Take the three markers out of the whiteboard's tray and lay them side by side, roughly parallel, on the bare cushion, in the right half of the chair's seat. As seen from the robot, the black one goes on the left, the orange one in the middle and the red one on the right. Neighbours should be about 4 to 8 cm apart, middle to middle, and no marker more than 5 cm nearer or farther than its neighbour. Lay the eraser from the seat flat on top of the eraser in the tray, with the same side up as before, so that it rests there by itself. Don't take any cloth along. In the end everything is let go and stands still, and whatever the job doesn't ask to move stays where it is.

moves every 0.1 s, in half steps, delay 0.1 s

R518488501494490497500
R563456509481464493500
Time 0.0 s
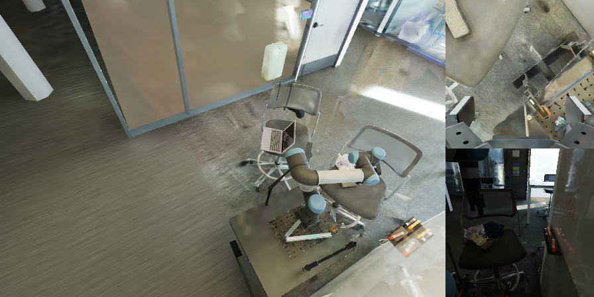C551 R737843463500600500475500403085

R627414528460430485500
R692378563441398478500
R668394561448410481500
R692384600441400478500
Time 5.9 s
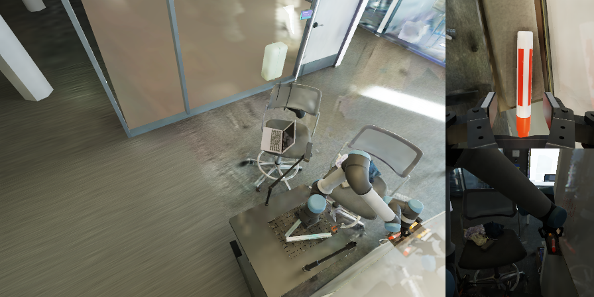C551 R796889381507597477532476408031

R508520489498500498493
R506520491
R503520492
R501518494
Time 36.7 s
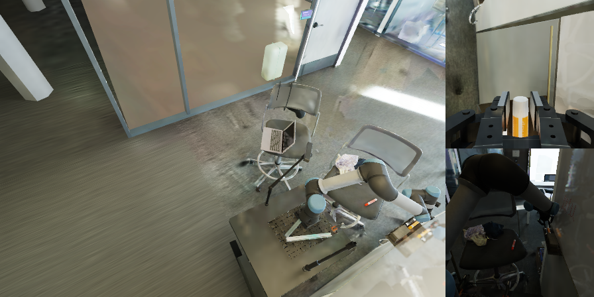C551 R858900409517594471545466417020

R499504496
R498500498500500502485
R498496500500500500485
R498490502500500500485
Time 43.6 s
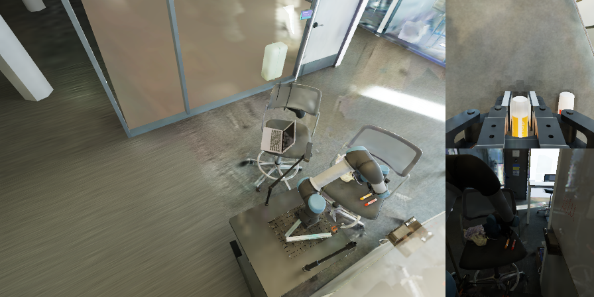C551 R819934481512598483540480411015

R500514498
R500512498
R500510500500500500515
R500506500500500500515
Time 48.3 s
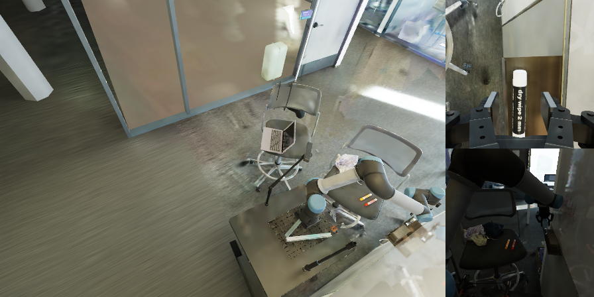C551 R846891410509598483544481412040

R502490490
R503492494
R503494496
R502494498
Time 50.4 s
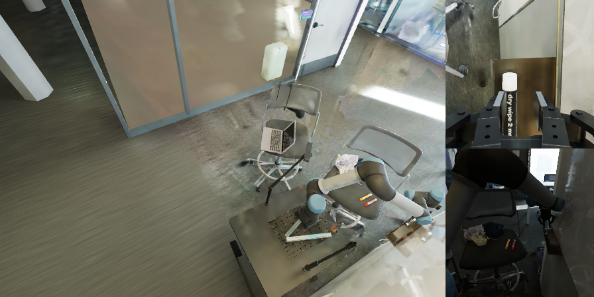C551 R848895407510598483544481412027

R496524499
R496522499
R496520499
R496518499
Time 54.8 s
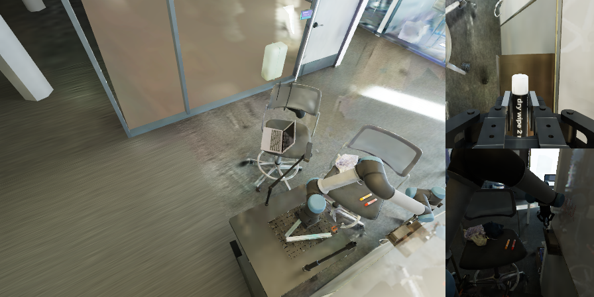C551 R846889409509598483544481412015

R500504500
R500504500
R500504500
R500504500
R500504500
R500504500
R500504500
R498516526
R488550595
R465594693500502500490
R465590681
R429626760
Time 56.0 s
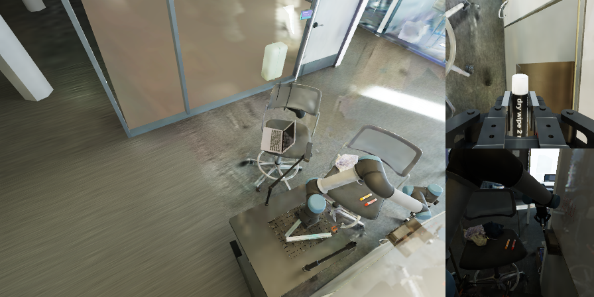C551 R845896422509598483543481412015

R439600703
R396630764500504498490
R412600704
R368624751
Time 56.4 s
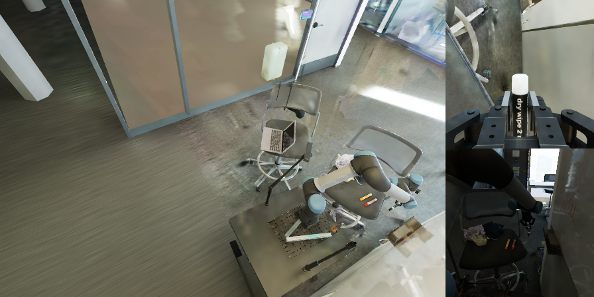C551 R836909451509598483542481412015

R391596690
R356610715498504498490
R386584657
R369586660
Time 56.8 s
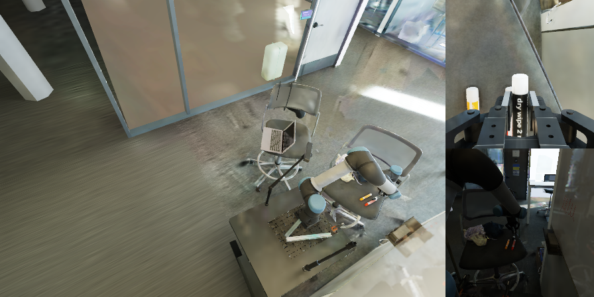C551 R822921476510598483541480411015

R382572632
R409554594
R439536561
R464522530
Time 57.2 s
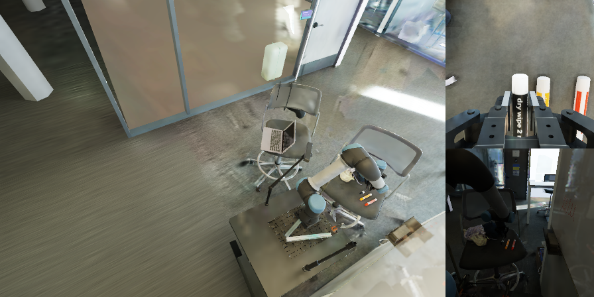C551 R810929490510598482540480411015

R481512515
R489508506
R491506503
R494504499
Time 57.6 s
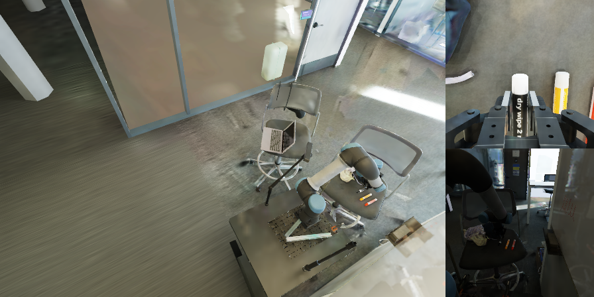C551 R808930492510598482540480411015

R496502499
hold
hold
hold
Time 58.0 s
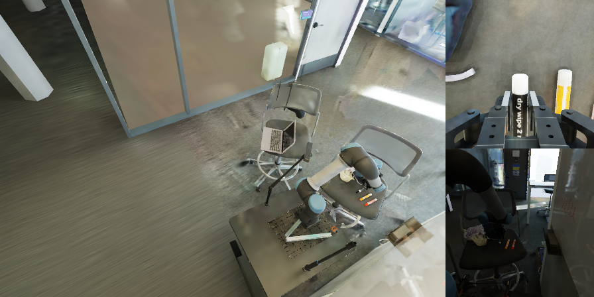C551 R807931492510598482540480411015

R502508498
R505516497500500498490
R505526497
R505532497
R503532494
R503530494
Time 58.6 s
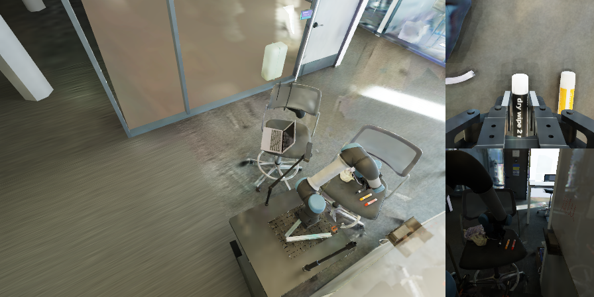C551 R808934492511598482540479411015

R503524494
R503518494
R503514494
R503508494
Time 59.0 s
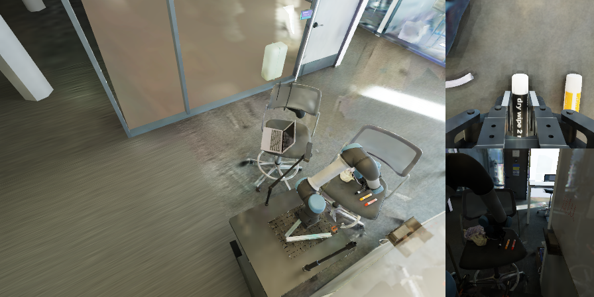C551 R808936492511598482540479411015

R503506494500500500515
R503504494500500500515
R503502496500500500515
R501502496500500500515
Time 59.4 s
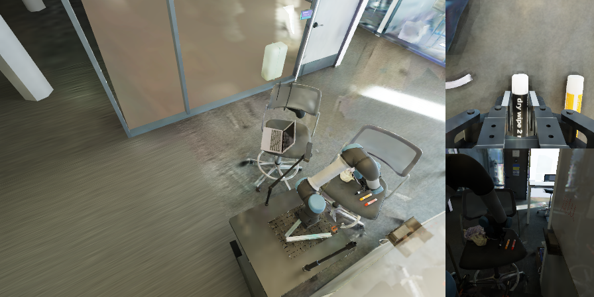C551 R808937492511598482540479411022

R500498498500500500508
R500494500
R500488502
R497480504
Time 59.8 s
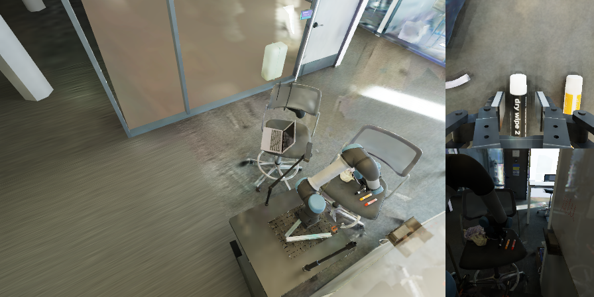C551 R808937492511598482540479411030

R497474506
R497466506
R497460508500500500540
R496454511500500498540
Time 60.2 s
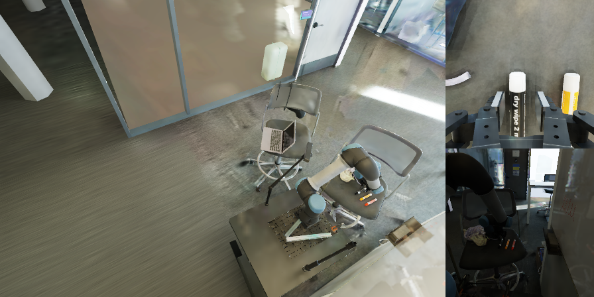C551 R808935492511598482540479411030

R496450513500500498540
R495446515500500498540
R493444515500500498540
R493444515500500500527
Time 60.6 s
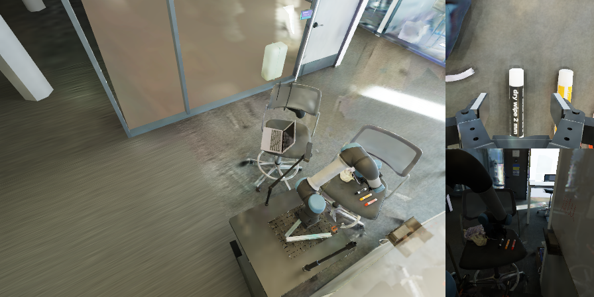C551 R807930492511598482540479411070

R493444515500500500515
R495444515500500500514
R497442516
R497442516
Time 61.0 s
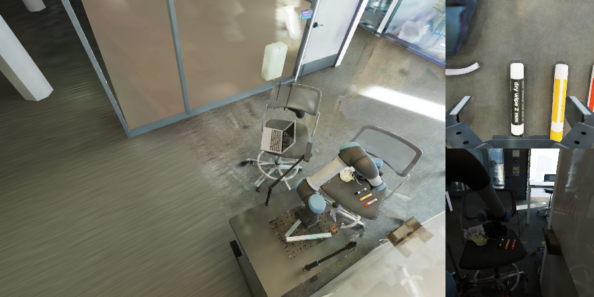C551 R806925493510598482540479411085

R498452514
R500462512
R500472510
R502480511
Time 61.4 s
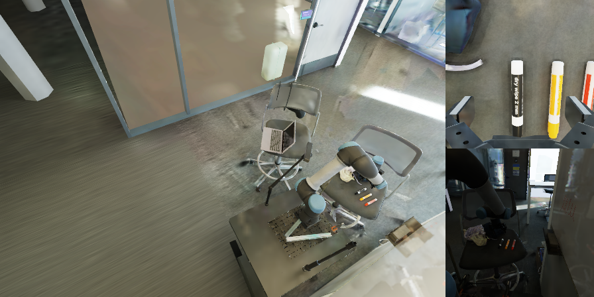C551 R805921494510598482540479411085

R503484509
R503486509
R503488509
R501490506
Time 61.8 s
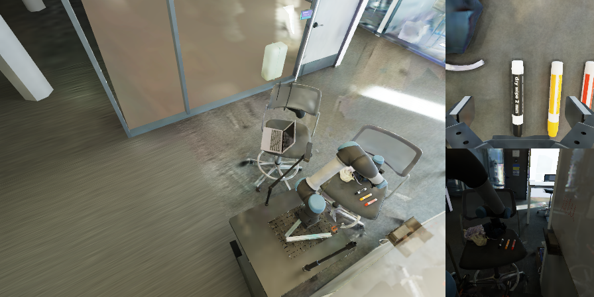C551 R806920495510598482540479411085

R501494504
hold
hold
hold
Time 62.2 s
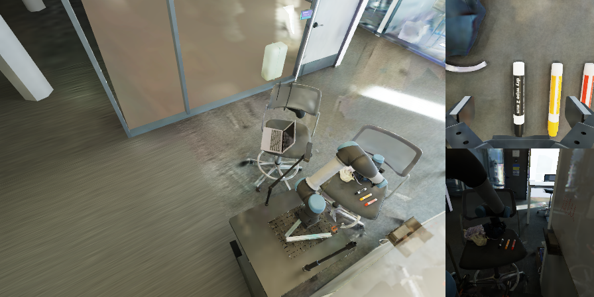C551 R806918495511598482540479411085

R500504498
R500504498
R500504498
hold
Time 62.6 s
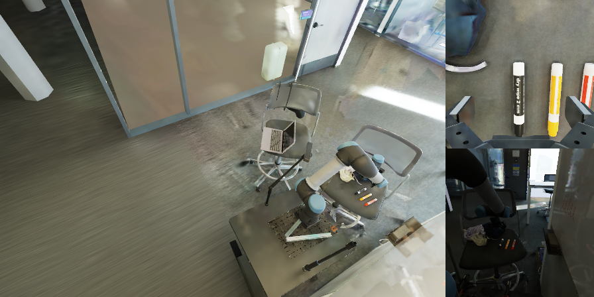C551 R806918495511598482540479411085

hold
hold
hold
hold
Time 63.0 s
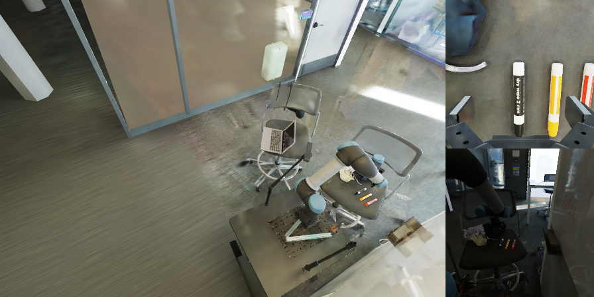C551 R806919495511598482540479411085

hold
hold
hold
hold
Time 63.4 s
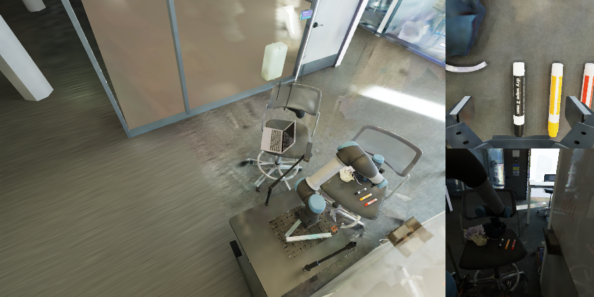C551 R806919495511598482540479411085

done
